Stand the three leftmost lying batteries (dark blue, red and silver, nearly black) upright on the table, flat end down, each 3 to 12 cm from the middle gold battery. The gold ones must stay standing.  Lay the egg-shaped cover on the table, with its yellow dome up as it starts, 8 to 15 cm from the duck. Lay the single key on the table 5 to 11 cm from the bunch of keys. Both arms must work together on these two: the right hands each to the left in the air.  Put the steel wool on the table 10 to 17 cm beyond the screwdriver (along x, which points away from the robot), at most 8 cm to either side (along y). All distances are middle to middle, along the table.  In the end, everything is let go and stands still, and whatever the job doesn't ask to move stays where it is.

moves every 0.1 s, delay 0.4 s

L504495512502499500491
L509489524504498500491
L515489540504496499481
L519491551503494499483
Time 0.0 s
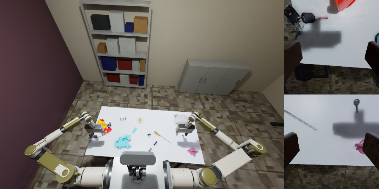C549 R603784365499600497600501497084 L399789365500600499600500501084

L521504554500491499478
L521516552498489499482
L519530545495488500482
L518541539493487500487
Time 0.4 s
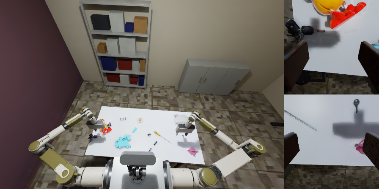C549 R603784365499600497600501497084 L402786377500600503600500506064

L516544533493486501486
L513544530493486501489
L506537522494488501495
L503530513495491502500
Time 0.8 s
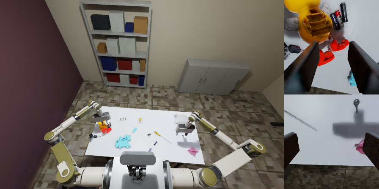C549 R603784365499600497600501497084 L410795399501600499597500524036

L502515506498496501500
L502502502
L502499500
L502499501
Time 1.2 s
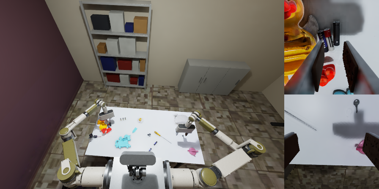C549 R603784365499600497600501497084 L413812410500599490591504542023

L501498501
hold
hold
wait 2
L497509507499500501500
